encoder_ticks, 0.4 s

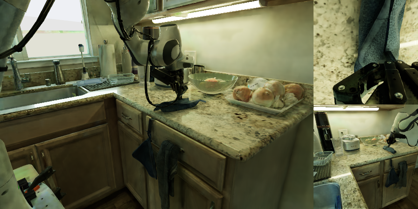R joints -27 32 29 -103 -20 150 30, 736 11 52, 33 6 -94, 30 94 16, 0. Camera 21 -488 322, 70 64 -33, 67 -74 -3
1746,2413,2381,876,1824,3760,2395,0

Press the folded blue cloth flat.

1748,2418,2368,870,1816,3765,2392,0
